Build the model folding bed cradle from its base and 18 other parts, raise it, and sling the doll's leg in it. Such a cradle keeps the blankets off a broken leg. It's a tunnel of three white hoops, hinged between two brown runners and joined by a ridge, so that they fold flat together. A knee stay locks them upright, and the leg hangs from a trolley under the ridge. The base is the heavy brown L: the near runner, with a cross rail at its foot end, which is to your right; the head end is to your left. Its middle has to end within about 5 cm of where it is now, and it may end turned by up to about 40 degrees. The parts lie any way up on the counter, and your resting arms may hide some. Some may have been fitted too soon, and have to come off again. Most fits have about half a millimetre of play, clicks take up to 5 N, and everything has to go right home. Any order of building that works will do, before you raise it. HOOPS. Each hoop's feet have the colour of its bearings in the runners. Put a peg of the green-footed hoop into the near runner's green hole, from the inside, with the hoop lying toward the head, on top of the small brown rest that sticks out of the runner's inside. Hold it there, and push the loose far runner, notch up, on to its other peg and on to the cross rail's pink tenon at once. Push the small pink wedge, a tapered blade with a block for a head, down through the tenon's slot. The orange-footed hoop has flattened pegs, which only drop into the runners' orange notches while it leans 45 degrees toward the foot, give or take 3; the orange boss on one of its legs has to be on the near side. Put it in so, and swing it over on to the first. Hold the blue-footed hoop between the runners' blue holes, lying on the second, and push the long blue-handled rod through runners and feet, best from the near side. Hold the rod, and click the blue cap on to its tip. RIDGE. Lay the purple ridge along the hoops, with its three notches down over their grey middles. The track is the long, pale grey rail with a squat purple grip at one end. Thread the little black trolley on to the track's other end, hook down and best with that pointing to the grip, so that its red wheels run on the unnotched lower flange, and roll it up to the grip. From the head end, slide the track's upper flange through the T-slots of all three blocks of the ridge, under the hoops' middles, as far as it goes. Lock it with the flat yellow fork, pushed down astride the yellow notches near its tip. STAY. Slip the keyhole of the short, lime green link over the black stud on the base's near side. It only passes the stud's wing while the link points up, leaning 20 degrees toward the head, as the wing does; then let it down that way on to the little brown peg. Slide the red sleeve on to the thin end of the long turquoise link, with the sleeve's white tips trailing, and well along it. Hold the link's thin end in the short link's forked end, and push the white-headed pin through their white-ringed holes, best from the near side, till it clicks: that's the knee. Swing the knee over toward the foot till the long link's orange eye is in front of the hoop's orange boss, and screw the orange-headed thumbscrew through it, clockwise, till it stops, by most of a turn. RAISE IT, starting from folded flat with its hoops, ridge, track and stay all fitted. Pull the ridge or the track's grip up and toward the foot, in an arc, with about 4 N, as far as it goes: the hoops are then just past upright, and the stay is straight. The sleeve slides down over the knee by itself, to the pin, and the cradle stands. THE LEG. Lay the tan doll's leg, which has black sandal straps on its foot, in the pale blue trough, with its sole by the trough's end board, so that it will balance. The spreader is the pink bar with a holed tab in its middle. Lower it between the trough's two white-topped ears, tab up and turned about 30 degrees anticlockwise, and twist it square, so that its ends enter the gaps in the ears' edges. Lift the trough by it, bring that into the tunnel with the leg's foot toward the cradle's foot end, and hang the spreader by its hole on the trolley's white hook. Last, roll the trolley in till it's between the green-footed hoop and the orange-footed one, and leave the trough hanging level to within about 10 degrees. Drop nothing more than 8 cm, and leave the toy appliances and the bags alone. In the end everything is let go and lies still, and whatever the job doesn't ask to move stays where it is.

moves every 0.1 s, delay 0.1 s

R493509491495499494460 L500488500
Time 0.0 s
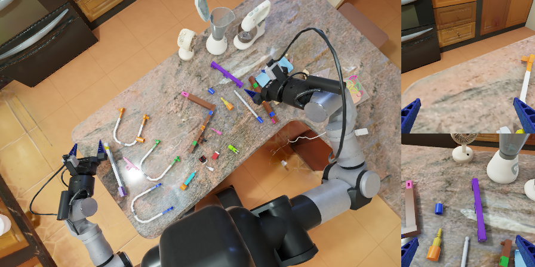C580 R552689338442560555568499574104e616662244 L378722283486529595599499515104e420706159

R487517482491498488460 L500476500
R482520477490496485460 L506475499498503502500
R482521476489496485460 L514484497495506503500
R483521476489497484467 L520495495492508503460
R483521476489497484483 L524501495490509503460
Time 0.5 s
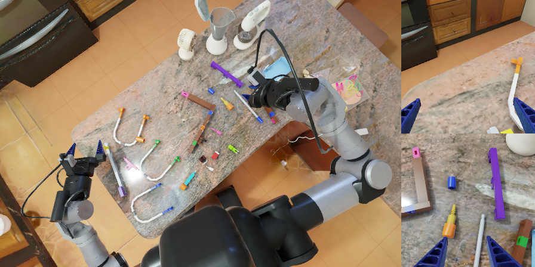C580 R545698329455579541565497576036e614651252 L382715281490535593600501510097e416703158

R483522476489496484500 L530505493488512504460
R484521477489497485500 L534505492487513505460
R482519478489497485500 L533506493487513504464
R480518478489497486500 L532506494488513504480
R480517479489497486500 L530505493488512504494
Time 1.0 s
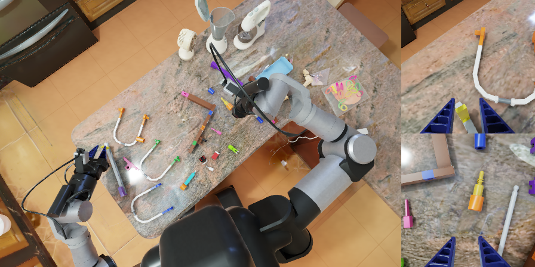C580 R537709316478595521560496580026e601647267 L397718277506555584599507488027e408697159

R481519479489497486500 L531505492488512504500
R481519479489497485500 L531505493488512504500
R482519478489497485500e454502522 L531506493487512504500
R482519478489497485500e454497518 L531506493488512504500
R484519479489497485500 L531505493488512504500
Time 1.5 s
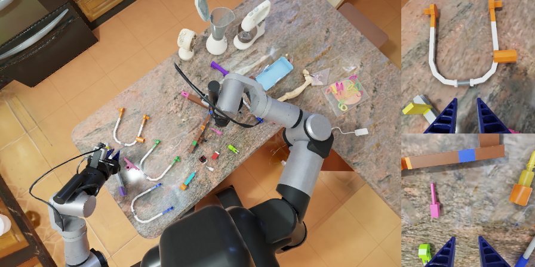C580 R528720304504600500555498584026e579656280 L412722273517573566594509466024e402691167

R484519478489497485500 L531506492487512504500
R485518480490498486500 L530505493488512504500
R491511488494499491500 L518504495493507502500
R498503498498500496500 L515503496494506502500
Re499485502 L518505494492507502500
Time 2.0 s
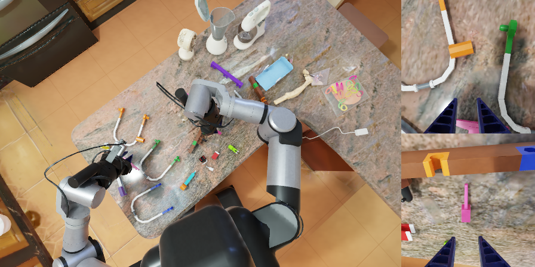C580 R521727296524596485551500586026e559657285 L425725269523585548586506449024e399687178

Re500482502 L519504496492507502500
R502499503 L511503498495504501500
L509502499497504501500
L509503497496504501500e495489508
Re500482501 L510502497496504501500e494487508
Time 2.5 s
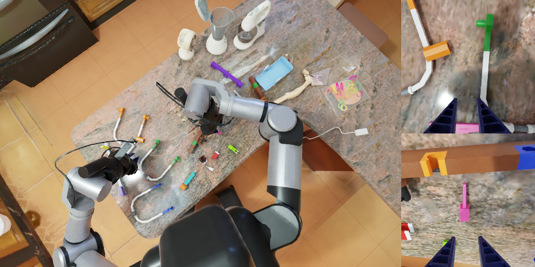C580 R521727296525596485551500586026e558653285 L432726267525589537580503440024e399685185

Re499479501 L505502498497502501500
R502498503 L506502498497502501500
L506502498497502501500
L507501499497503500500e497491507
Re499483500 L506502498497502500500e496489506
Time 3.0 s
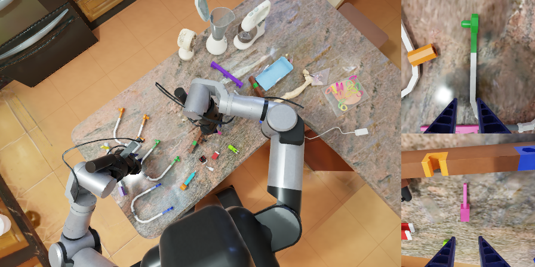C580 R521727296525596485551500586026e558649285 L436727266525592531577501436024e398681189

Re499483500
R502499502
hold
hold
hold
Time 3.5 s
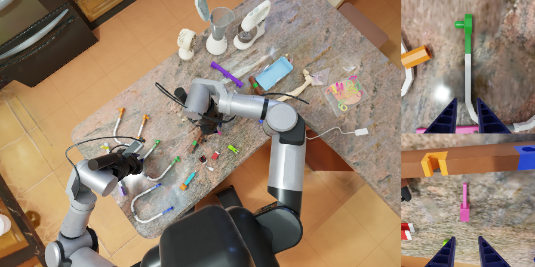C580 R521727296525596485551500586026e557646286 L437727266525592529576500435024e397679190

hold
hold
hold
hold
hold
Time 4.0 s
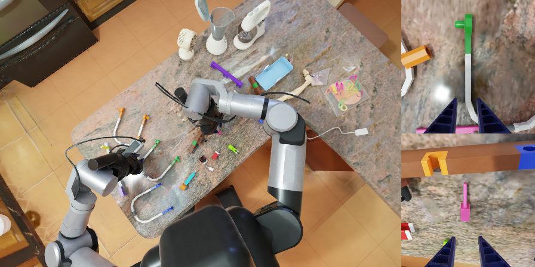C580 R521727296525596485552500586026e557645286 L437727266525592529576500436024e397679190

R502510498500501501500
R503518497500502501500
R506521496500503499500
R504516496
R503513497e499500500
R502511498e499498500
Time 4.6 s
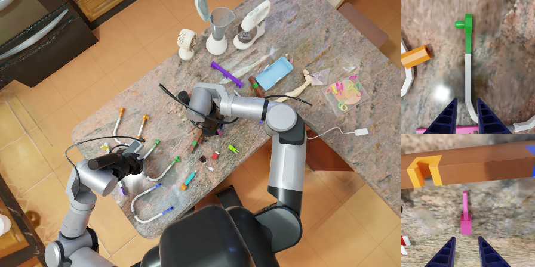C580 R523734294524596484554500584026e558648285 L437727266525592529576500436024e397679190

R502508499
R501507499
R501507499
R502508498
R502508499
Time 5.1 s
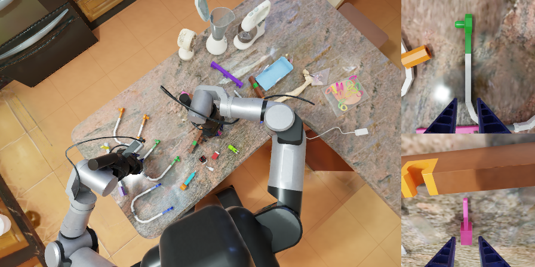C580 R523738294524596484554500584026e558648286 L437727266525592529576500436024e397679190

R501506499
R500503499
hold
R501502500500501500474
R501502500500501500474
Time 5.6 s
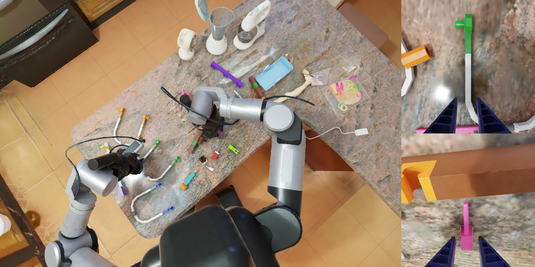C580 R523740294524596484554500584013e558649285 L437727266525592529576500436024e397679190

R501501500500500500487
R501501500500500500489
R501501500500500500489
R500501500500500500489
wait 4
R501488500
R501476500
R503477503501494500490
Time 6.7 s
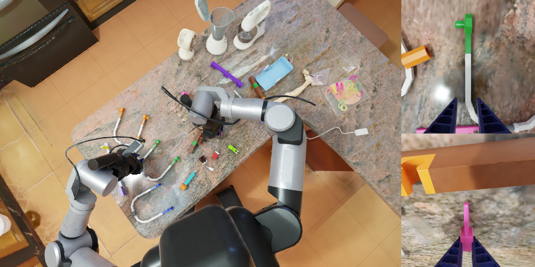C580 R524737293524596484554500584011e559648285 L437727266525592529576500436024e397679190

R507487504501488500490
R511495504500485500490
R512498505500484500490
R513499505500482500490
R514499505500480500490
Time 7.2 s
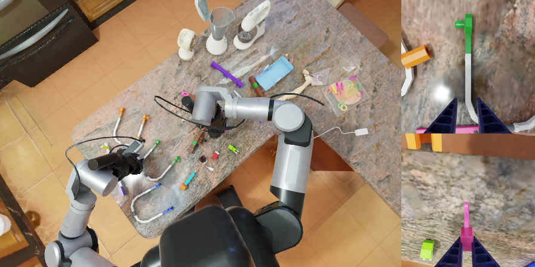C580 R529733296527596490533500594011e563644285 L437727266525592529576500436024e397679190

R514499505500481500490
R513499505500482500490
R513499505500482500490e511490497
R514500505500482500490e512490497
R514499506500482500490
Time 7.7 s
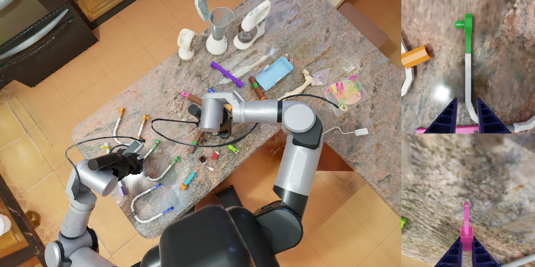C580 R537732299529596501496500600011e570641284 L437727266525592529576500436024e397679190

R513499505500482500490
R513499504500482500490
R514500504500482500490
R514500504500482500490
R513500504499482500490
